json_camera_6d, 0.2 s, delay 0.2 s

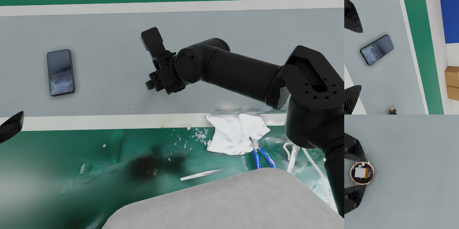R -42 -112 909, -16 -5 99, 89 -43 13, 42. L -410 -27 682, 31 -56 77, 93 35 -12, 92. Camera 851, 0 -30 -95
{"right": {"position": [-0.042, -0.112, 0.909], "rotation": [-0.417, -0.902, -0.111, 0.895, -0.429, 0.126], "gripper": 0.042}, "left": {"position": [-0.410, -0.027, 0.682], "rotation": [0.208, -0.752, -0.625, 0.927, 0.355, -0.118], "gripper": 0.092}}

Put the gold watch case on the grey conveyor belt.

{"right": {"position": [-0.042, -0.110, 0.910], "rotation": [-0.417, -0.902, -0.111, 0.894, -0.429, 0.127], "gripper": 0.035}, "left": {"position": [-0.410, -0.027, 0.682], "rotation": [0.208, -0.752, -0.625, 0.927, 0.355, -0.118], "gripper": 0.092}}
